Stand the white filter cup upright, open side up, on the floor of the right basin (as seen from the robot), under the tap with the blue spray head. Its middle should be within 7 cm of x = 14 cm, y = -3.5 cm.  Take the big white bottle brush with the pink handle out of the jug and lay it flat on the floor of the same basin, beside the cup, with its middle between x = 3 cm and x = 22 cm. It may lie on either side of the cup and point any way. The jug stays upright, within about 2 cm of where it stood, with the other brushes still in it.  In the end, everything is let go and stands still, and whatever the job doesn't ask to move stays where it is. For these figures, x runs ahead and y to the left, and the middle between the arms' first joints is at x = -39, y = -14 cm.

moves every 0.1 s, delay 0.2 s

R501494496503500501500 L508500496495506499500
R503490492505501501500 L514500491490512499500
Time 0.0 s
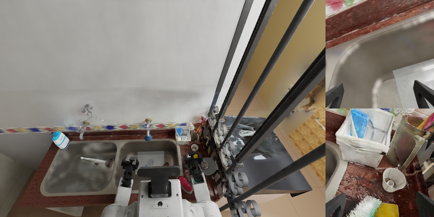C547 R557778384500536593596473511089e574801234 L430795382496536593594533492089e418799227

R503487490506501501500 L517498489488514499500
R504491488505501502500 L514495491489514500500
R505491488506501502500 L515496492489514500500
R505489488506501501500 L514496491489514500500
R504490488505501502500 L514497491489514500500
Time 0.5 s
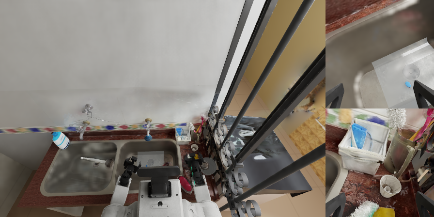C547 R557771381499526597596473508089e573800230 L439797377517553583591523466089e408797230

R505489489506501502500 L515497491488514500500
R505489489506501502500 L514498492488514500500
R503496492503501501500 L509498495492510501500
R503496492503501501500 L510499493489512501500e413444550
R504491491505501501500 L515499491485516501500e411435564
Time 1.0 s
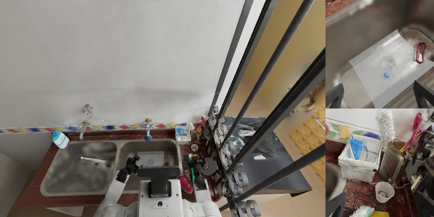C547 R559765376499515599597475504089e570796222 L447795374536565567582512444089e386790242

R505490488506502501500 L518498491483519500500e413427576
R504492488506501502500 L527495494484517502492e422427588
R504495489505501502500 L533493497486514504492e433428598
R504496490504501501500 L537490499488511505500e446431602
R504496491503501501500 L541488503489509507491e457434609
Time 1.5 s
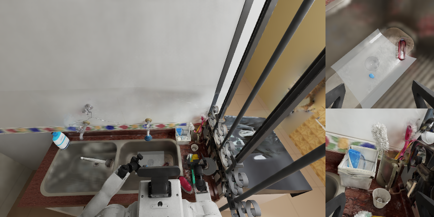C547 R560760373500504600597477501089e568794216 L456794372547569555573503432083e369779256

R504496492502501501500 L546487506490507508491e468436617
R504497492502501501500 L551486509490506509500e478437625
R503499494 L544488508491505509500e479436617
R504500494 L550487511491504510491e489438624
R503499493501500500500e492495492 L555485513491504511491e499438632
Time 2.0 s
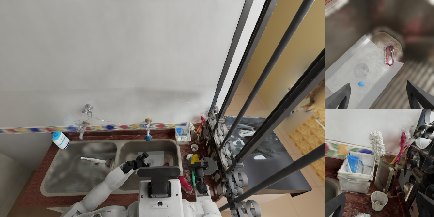C547 R561757369501499600598479499089e565791211 L468790373552571547568499426071e361772275

R503497492e490494490 L561484516491503512500e508436641
R502501494 L555486515491503513500e508435633
R503500494 L561486517492503514492e519438637
R503500493 L568485520492503515492e529439643
R503500491501500500500 L575485522492503515495e540439647
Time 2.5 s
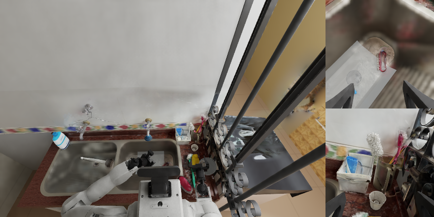C547 R562756366502497600598479498089e563789208 L478788374554572543565497424058e361768290

R501501494 L567487521493503515500e536436638
R501503497e490498496 L562488518493503515500e534433630
R502501496e488498496 L567489521493500514500e542437628
R503500493 L572489525493498512500e551441627
R503499491 L578490527493496511500e560444625
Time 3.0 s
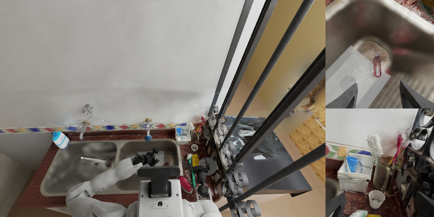C547 R563755364501496600598480498089e562787205 L487786377553575540564495424054e364764306

R502502494 L569492524494496510500e554441615
R501503497 L560493522495496510500e548439604
R501501496501500500500e491496495 L563495524495494509491e553442600
R502500493e489494492 L567496527495492507491e560447596
R504502491 L571497529495491506500e566452591
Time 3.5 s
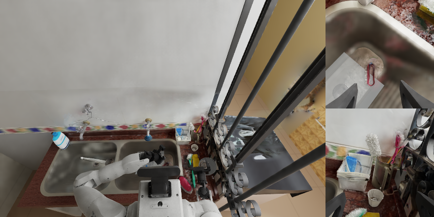C547 R563754362501495600598479498089e559785202 L500785380552577537565492425049e372758324

R503503493 L561497525496492505500e558452579
R502501494 L563498526497491504500e560457572
R502501493500500500500 L563499526497490502500e562462564
R502500491 L563498527497490500500e563470555
R502502493500500500500 L549497520499493500500e548474541
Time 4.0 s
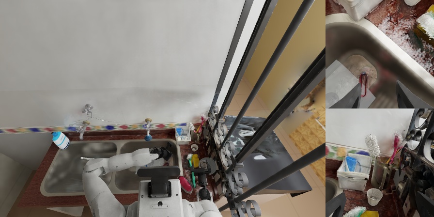C547 R565754359502494600598479497089e557783199 L516785387548580536571489431044e385749343

R502502497 L544497517499494499491e543482530
R501502499 L539497515499495498491
Re494500500 L537498515499495496500
Re494500500 L523503507499497498500
L523505506498496498500e522495509
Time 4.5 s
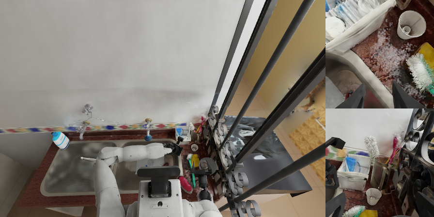C547 R565754357502493600598479497089e556781197 L536784396546580539577486438035e403742358

L529504510497495498500e529494511
L533501513498495498500
L527495509500497497500
L521500506499497498492
L518503506499497499492e518497505
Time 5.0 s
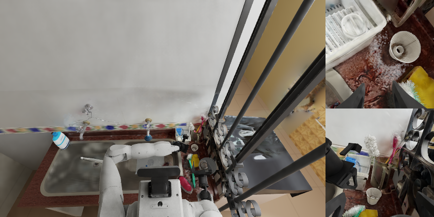C547 R565754357502494600598479497089e555781197 L551785401547579539581480444035e417742362

L515503508499496499500e516495505
L512503505
L513498504499498499500
L510499504
L508500504499498499500
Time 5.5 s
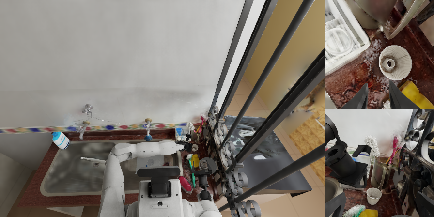C547 R565754357502494600598479497089e555781197 L557787403546580539582478448026e424741364

L506501504
L507501504500498499500
L507501503
L505500502
L502500501
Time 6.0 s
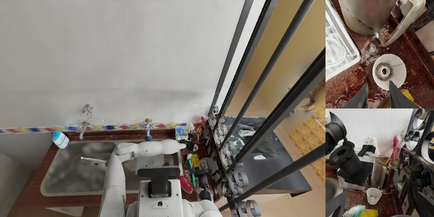C547 R565754357502494600598479497089e555781197 L561786405546579540583477449026e428741365

hold
Le499497501
Le499497501
hold
hold
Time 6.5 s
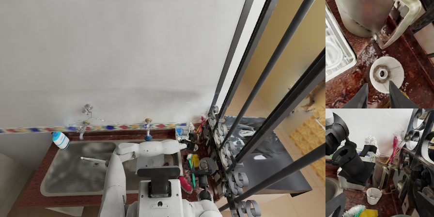C547 R565754357502494600598479497089e555781197 L561786405546579540583477450026e429741365

hold
L500503504499496499500
L499505508500492499500
L499508508500491500500
L502509504499492500500
L504511502499495500500
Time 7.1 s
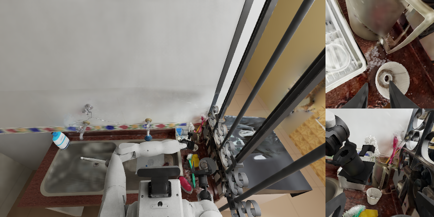C547 R565754357502494600598479497089e555781197 L560787408543578545587476457026e430742365

L505511502500497500500
L504513501
L504516500
L504519497
L505520496
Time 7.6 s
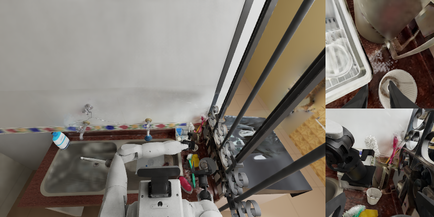C547 R565754357502494600598479497089e555781197 L562793410540579547590476463026e433745364

L505514496
L504509497
L503504498500501500473
L501502499500501500473
L501501499500500500487
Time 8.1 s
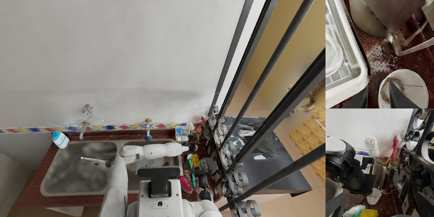C547 R565754357502494600598479497089e555781197 L563799409540579546590476463019e435748363

L500502499500500500491
L500502499500500500491
L500501499500500500491
L500492497
L500483496
L497475497
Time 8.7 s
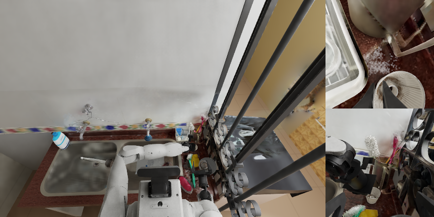C547 R565754357502494600598479497089e555781197 L563799410540579547590476463010e435747363

L497468496
L494463496
L489463496
L490477499
L495486504
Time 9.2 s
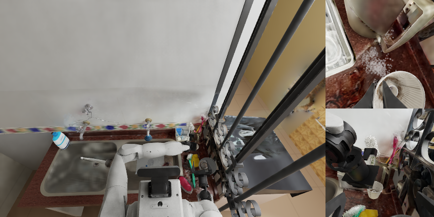C547 R565754357502494600598479497089e555781197 L562786405541579545589475463010e434743365

L498494504
L498503500
L498502500
hold
hold
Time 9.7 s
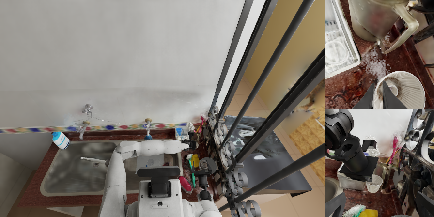C547 R565754357502494600598479497089e555781197 L562782406541578547589476462010e432737367

hold
hold
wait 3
L486502496
L471504493
L460506492
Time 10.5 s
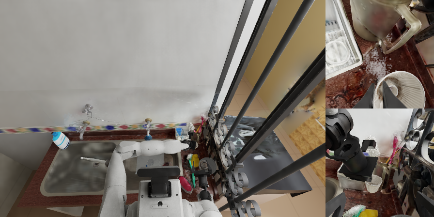C547 R565754357502494600598479497089e555781197 L561782405541578547589476462010e430737367

L470506497
L473505496
L471504492
L466504488499501500491
L473505494
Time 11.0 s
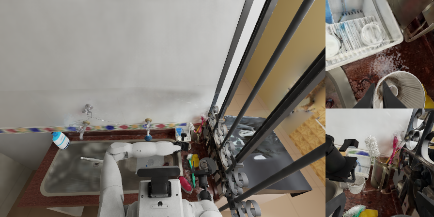C547 R565754357502494600598479497089e555781197 L545784401541578547590476463010e415737363

L472506496
L470507493
L466508489
L473508493
L473510497e475508485
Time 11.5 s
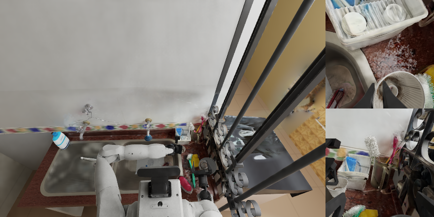C547 R565754357502494600598479497089e555781197 L530787397541579546589476462010e401738358

L472512495e473510482
L468517490
L475513493
L475515497499500501491
L476517496
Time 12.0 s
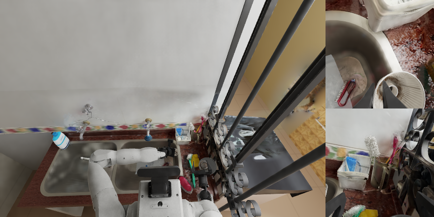C547 R565754357502494600598479497089e555781197 L515793395539580546590476464010e388741350

L472521493498501500491e476512477
L478516495e482513481
L477523495
L478526495
L476526497
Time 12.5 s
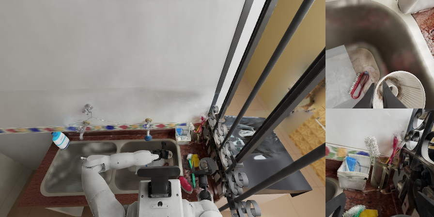C547 R565754357502494600598479497089e555781197 L504802393539580545590476465010e379745341

L482519498499500500491e488512482
L480522499e489516480
L481527497498500500491
L476534497497500501491
L481523499
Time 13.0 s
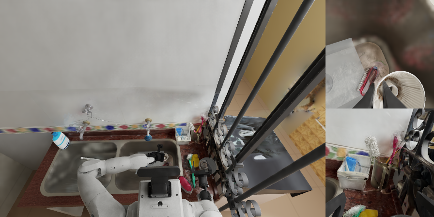C547 R565754357502494600598479497089e555781197 L497811391542579544589474463010e373749333

L483522503e493514482
L484526503499501500491e494517480
L480535501
L481533496496499501491
L484528501
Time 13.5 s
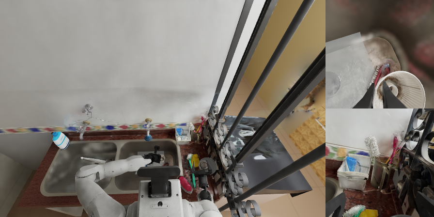C547 R565754357502494600598479497089e555781197 L489821393542580544589474463010e370753327

L489526507
L487529510499501500491e503515490
L489524506e503515490
L492529500
L492535500
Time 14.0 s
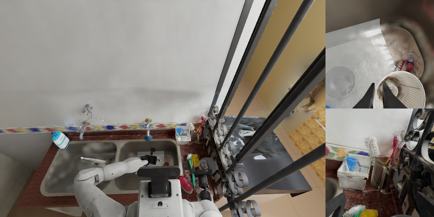C547 R565754357502494600598479497089e555781197 L478837397539582543591475466010e369757322

L493533507498501500491
L492529509
L497525505e508514496
L502516501e507513495
L505512495
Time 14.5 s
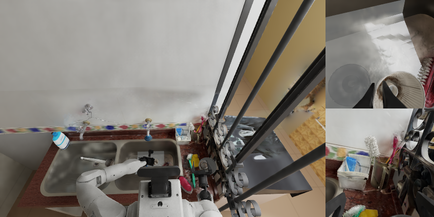C547 R565754357502494600598479497089e555781197 L473851399539583540590474466010e371761320

L505508494499501499518
L504502499500501499518
L504500500500501499515
L503499500
L503500500
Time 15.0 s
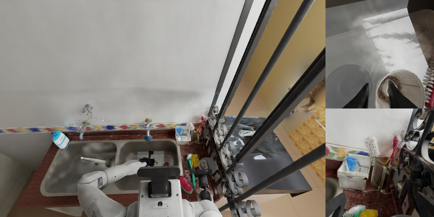C547 R565754357502494600598479497089e555781197 L474855398540583539590473465025e372764318

L503500500
L503500499
L500489500
L496479502
L497464501
L498454501
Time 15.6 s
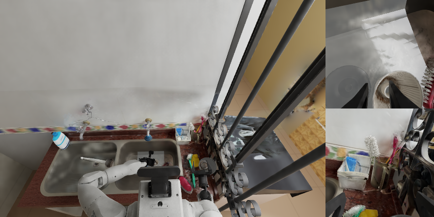C547 R565754357502494600598479497089e555781197 L476852397541583538589472464026e371763319

L498469502
L499488502e498500496
L498500500e500504496
L497506495
L497505496
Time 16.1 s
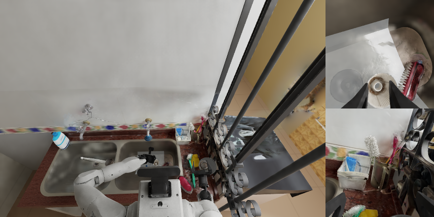C547 R565754357502494600598479497089e555781197 L476838399542581540589472464026e368760318

L497501500
hold
hold
L514480497498499500511
L528461494497499499511
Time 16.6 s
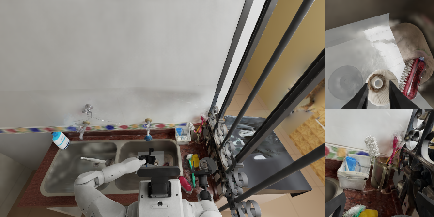C547 R565754357502494600598479497089e555781197 L476840397541582539589472464026e369760319

L541446493498501497513
L546442494499501496508
L543445494499501497512e517505516
L540449494498501497509e519505517
L540450496498501496512
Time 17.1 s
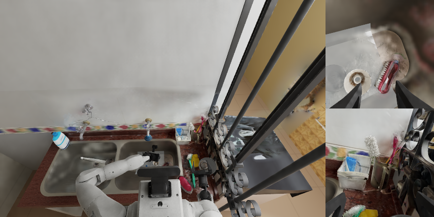C547 R565754357502494600598479497089e555781197 L489819396540584536590471469047e373760324

L541451495498501497508
L539446503505498493512
L540440510511496488508
L536445509512495487512e513495515
L534450508511494487508e515495516
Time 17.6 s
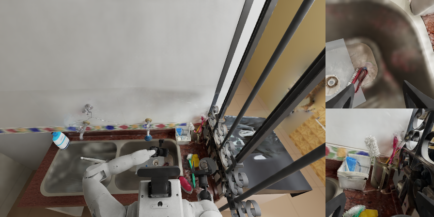C547 R565754357502494600598479497089e555781197 L507793398546578542588463470065e382760333

L534450511511495487512
L537444515512495487508
L537450515513494486513
L538458513513494486509
L533472510515496489506e523505510
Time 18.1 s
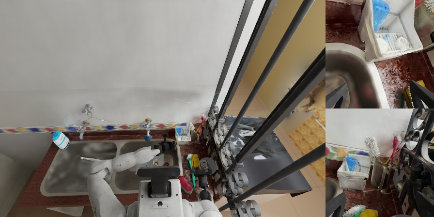C547 R565754357502494600598479497089e555781197 L521769406554556563583452472083e390760340

L528482507516498492500e519505507
L522492508517498494500
L520492509518498494500
L520498508518498495500
L522502505518499495500
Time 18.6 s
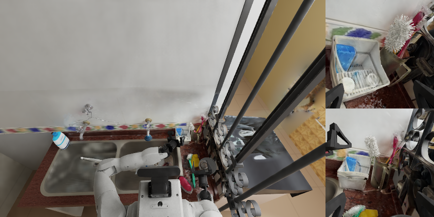C547 R565754357502494600598479497089e555781197 L534757412556525579578451460089e400763344

L523503505518499494500
L521505506517498494500e524524491
L519506506516498495500e524524489
L517509502513499495500
L514508501510499496500
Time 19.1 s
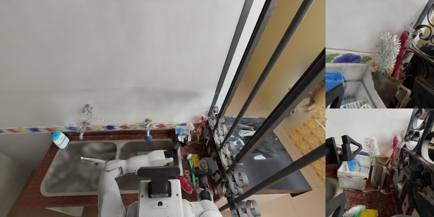C547 R565754357502494600598479497089e555781197 L542758416554495584576460449089e408769343

L508502502506499498500
L507498502505500498500
L508498502506500498500
L509500502507500498500e513510494
L510502501507500498500e514512493
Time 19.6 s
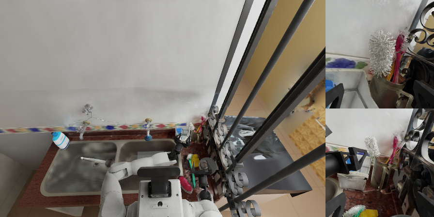C547 R565754357502494600598479497089e555781197 L546760418551480584576465445089e415775340

L509504500506500497500
L508505499504500498500
L505501499
L502498498
L501499498
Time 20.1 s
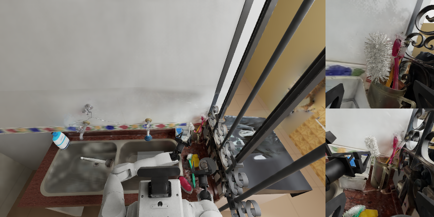C547 R565754357502494600598479497089e555781197 L549761420550471582576468443089e420778339

L501499499
L501498499
L501499499
hold
L506496509
L512492520
L515490526
L515484528
L515487527
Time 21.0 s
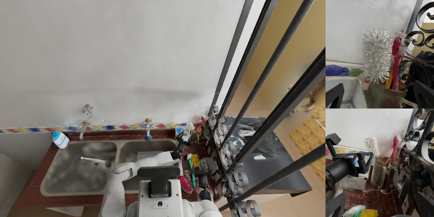C547 R565754357502494600598479497089e555781197 L553760425550470581575468442089e424777341

L515491526e524498505
L512493519e520500502
L509495513
L507502504500500501460
L503502502500500501460
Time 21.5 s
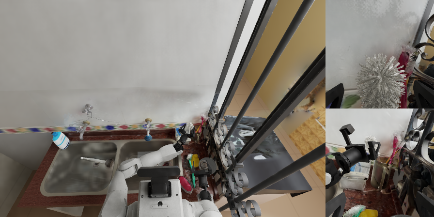C547 R565754357502494600598479497089e555781197 L558754436549469581575468442089e432774345

L500502500499500500460
L499502501499500500460
L500501501500500500460
L500501501500500501460
L499501501500500500460
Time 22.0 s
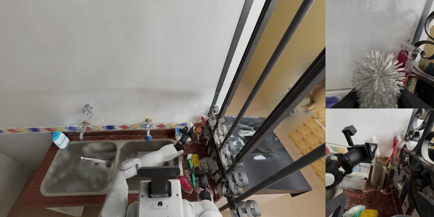C547 R565754357502494600598479497089e555781197 L559754436550469581575468442042e434774345

L495488501
L491475501
L489467500
L485460501
L479454501e484494503
